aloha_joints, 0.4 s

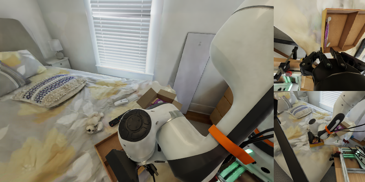R joints 64 28 9 -123 -21 139 164, 185 495 119, 12 -19 -98, 97 25 7, 40. Camera 26 615 624, 74 -36 -56, -42 -91 4
[1.111, 0.482, 0.154, -2.139, -0.365, 2.422, 2.868, 0.45]

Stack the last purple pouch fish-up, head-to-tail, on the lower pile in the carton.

[1.190, 0.508, 0.057, -2.152, -0.326, 2.488, 2.809, 0.45]
